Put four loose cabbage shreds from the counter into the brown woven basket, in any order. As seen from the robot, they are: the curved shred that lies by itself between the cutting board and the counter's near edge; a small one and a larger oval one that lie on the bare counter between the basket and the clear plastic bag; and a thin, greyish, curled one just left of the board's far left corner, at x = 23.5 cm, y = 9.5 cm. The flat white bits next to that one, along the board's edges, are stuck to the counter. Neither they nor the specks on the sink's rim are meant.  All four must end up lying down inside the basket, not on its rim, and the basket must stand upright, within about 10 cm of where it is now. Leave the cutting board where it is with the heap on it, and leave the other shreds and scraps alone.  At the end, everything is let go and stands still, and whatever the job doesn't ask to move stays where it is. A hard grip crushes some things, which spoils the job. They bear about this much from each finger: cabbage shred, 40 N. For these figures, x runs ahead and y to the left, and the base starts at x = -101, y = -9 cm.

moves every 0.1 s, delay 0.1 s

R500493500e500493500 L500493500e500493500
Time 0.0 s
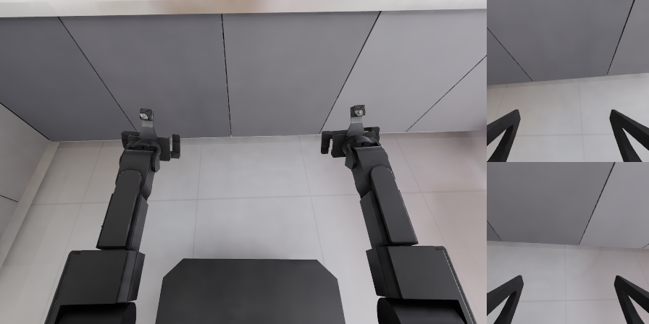C560 R572632352507553585599486501099e579608234 L435633349489555583599516503099e431608232

R501485501e500486501 L499486500e499486500
R501479501e500479501 L499479501e499479501
R501473501e501473501 L499473500e499473501
R502469501e501469501 L499469500e499469500
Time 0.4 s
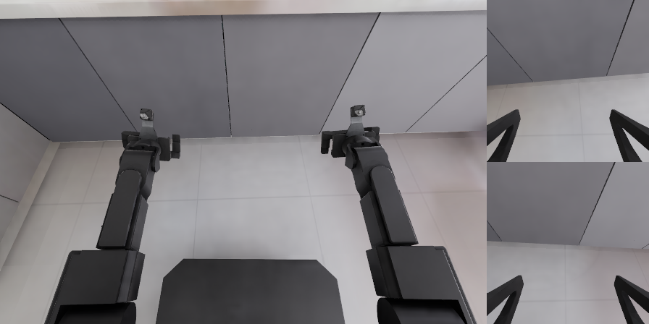C560 R572631352507553585599486501099e579607234 L435633349489555583599516503099e431608232

R501465500e500465500 L499465500e499465500
R500462500e500461500 L500461501e500461501
R500458502e499458500 L500457502e500457500
R500458502e499453501 L498457501e500453500
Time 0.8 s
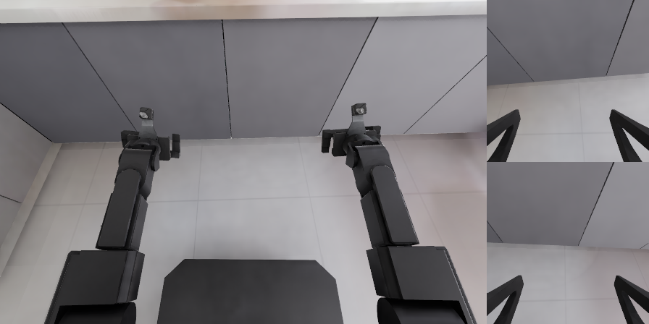C560 R575631352507553584599487500099e582608234 L438633349489556582599516503099e434609232

R501458501e499450500 L498458501e500449500
R502458501e499446499 L498458501e500446500
R503458501e498442499 L498458502e502442500
R502458502e497438499 L499457502e503438500
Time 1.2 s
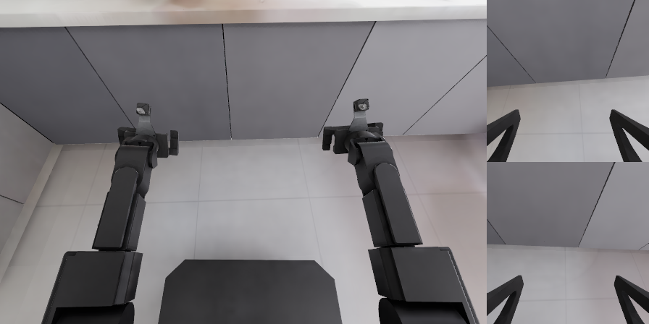C560 R574622350507554584599487501099e583603232 L438624347488556582599516504099e433603230

R502457502e495435499 L499456502e504435500
R501464503e494438499 L498462503e505438499
R502470503e493442499 L498468504e506441499
R502469502e493438499 L498468503e507437499
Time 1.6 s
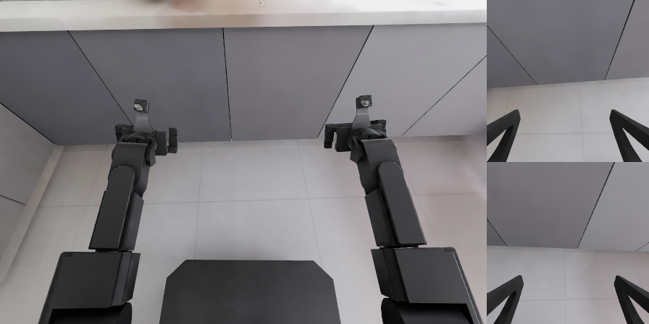C560 R574621348507553584599487500099e583605231 L438623346488555583599516503099e432605229

R502472502e493441499 L498470502e507440499
R502468502e492437499 L498466503e507436499
R503471502e493440499 L498470502e507439499
R503467502e493436499 L498466503e507435499
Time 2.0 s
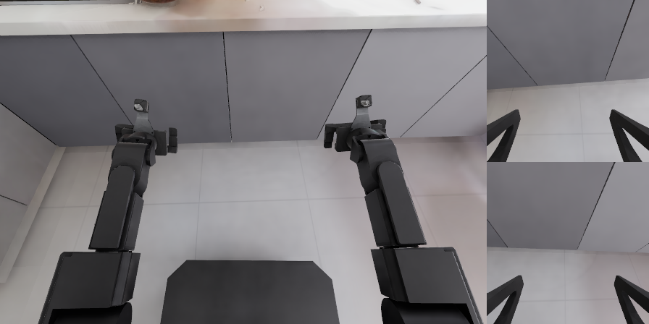C560 R573621350507553584599487500099e583605233 L437623347488555582599516503099e431605231

R503470502e493439499 L498469502e507438499
R502473503e492442499 L498471503e507441499
R502469502e492438499 L498468503e507437499
R502472502e492441499 L498471502e507440499
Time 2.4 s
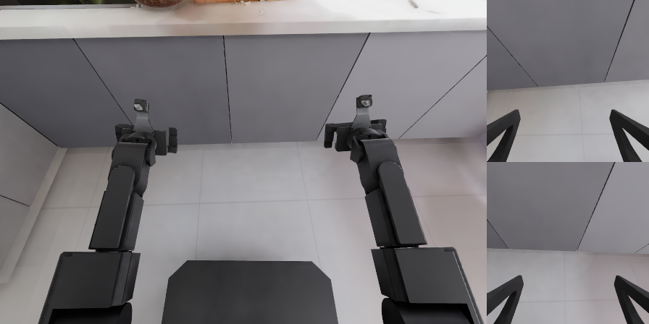C559 R573620353507553585599487500099e582603236 L437622351489555583599516503099e430604235

R502468502e492437499 L498466502e507436499
R502471502e492440499 L498470502e507439499
R502467502e492436499 L498466503e507435499
R502470502e492439499 L498469502e507438499
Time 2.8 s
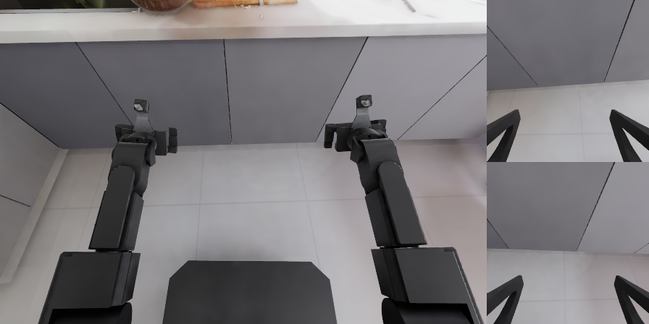C561 R574621348507553584599487500099e583605232 L437623346488555582599516504099e431605229

R502473503e492442499 L498471503e507441499
R502469503e492438499 L498467503e507437499
R502472502e492441499 L498471502e507440499
R502468502e492437499 L498466502e507436499
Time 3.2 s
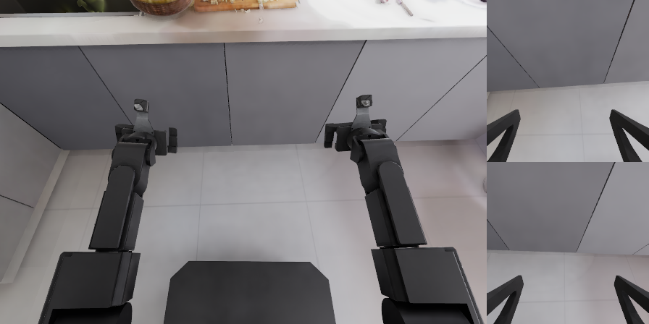C560 R573619349507553585599487500099e583603232 L437622346488555583599516504099e431604230

R502471502e492440499 L498470502e507439499
R502467502e492436499 L498466503e507435499
R502471502e492439499 L498469503e507438499
R502473503e492442499 L498472503e507441499
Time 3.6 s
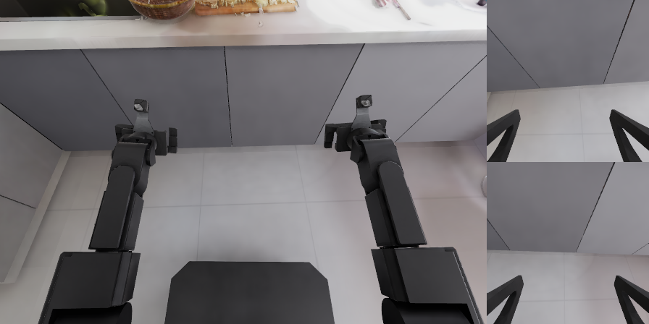C559 R571621350507553584599487500099e580605233 L434623347488555582599516504099e429605231

R502469502e492438499 L498468503e507437499
R502472502e492441499 L498471502e507440499
R502468502e492437499 L498466502e507436499
R503472502e492440499 L498469502e507439499
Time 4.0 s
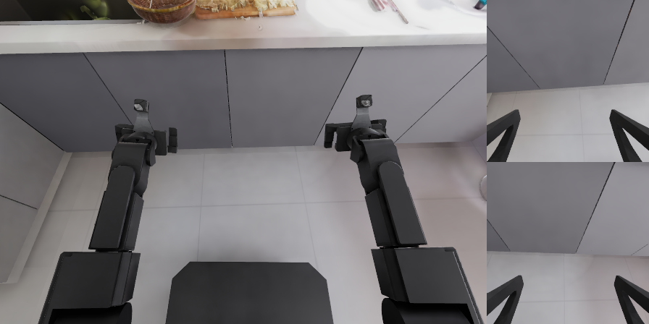C560 R567622346506553585599487501099e578606229 L431624342487555582599516504099e426606225

R502468502e492436499 L498466503e507435499
R503471502e492439499 L498469503e507438499
R502473502e492442499 L498472503e507441499
R502470502e492438499 L498468503e507438499
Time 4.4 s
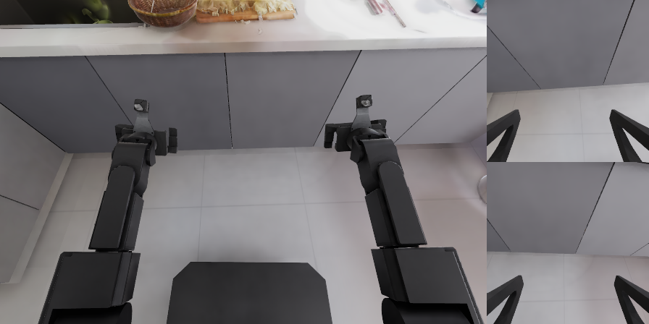C561 R572620347507553584599487500099e582604230 L436622345488555583599516503099e430604228

R502472502e492441499 L498471502e507441499
R502476502e492444499 L498474502e507444499
R502479502e492447499 L498477502e507447499
R503482501e492450499 L498481501e507450499
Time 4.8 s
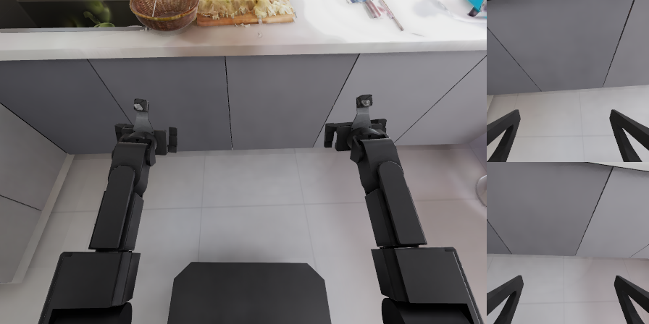C560 R573621352506552585599487501099e582605235 L436624349488554583599516504099e431606232

R502484501e492453499 L498482501e507453499
R502484500e493456499 L498483500e506455499
R502483500e493459499 L499482501e506458499
R502482500e494462499 L499482501e506461499
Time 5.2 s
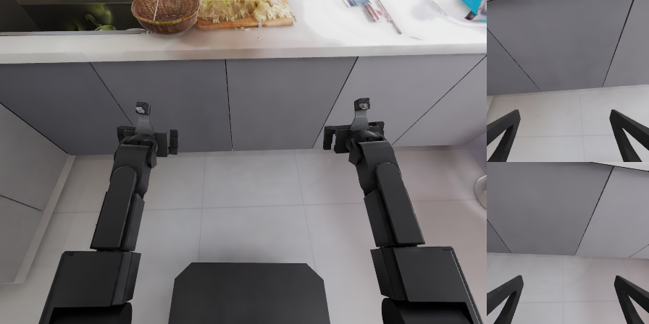C560 R573624354507553585599486501099e582605237 L436626352489555583599516502099e430605235

R503483500e495464499 L500482501e506464499
R501484500e495467499 L500482500e506467499
R499484500e495470499 L501482500e505470500
R498483500e495473499 L502483500e504473500
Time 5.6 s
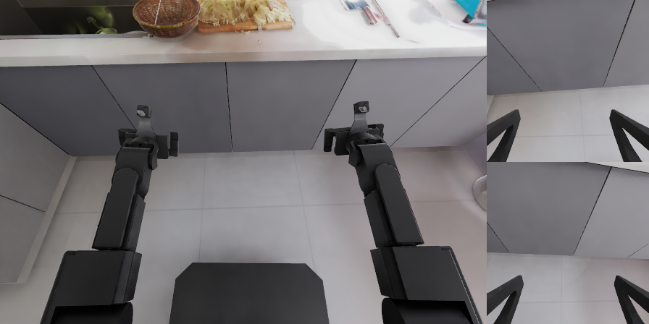C561 R581627350508553585599485500099e588605232 L443629348489555583599516502099e437606231

R497483500e496476499 L501484500e503476500
R498484499e497479499 L500484500e502478500
R500484500e499481499 L500483500e501481500
R500486500e499484500 L499485500e501484500
